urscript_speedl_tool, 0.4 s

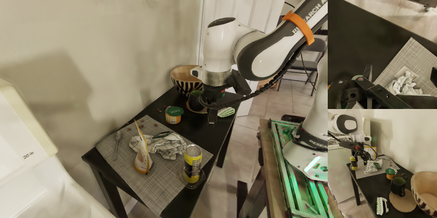R 164 389 502, 4 100 6, -18 6 -98, 88. Camera 549, -3 55 83, 100 5 0

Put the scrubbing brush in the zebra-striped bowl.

speedl(in_tool([0.126, -0.226, 0.061, -0.04, -0.01, -0.57]), a=5)
rq_move(0)
